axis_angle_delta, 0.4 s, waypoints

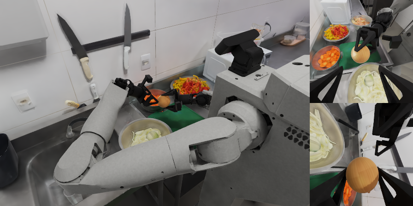R 472 37 482, 68 71 -20, 34 -6 94, 74. L 486 106 531, -15 -80 -58, -98 19 0, 89. Camera -194 569 1140, 64 -45 -62, -58 -81 -1

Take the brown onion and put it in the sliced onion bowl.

right position: 0.0 0.0 0.0; rotation: -0.50 -0.07 -0.86 0.1; gripper: 3.3
left position: -1.0 -6.2 -4.3; rotation: 0.00 0.82 0.57 0.2; gripper: 9.0
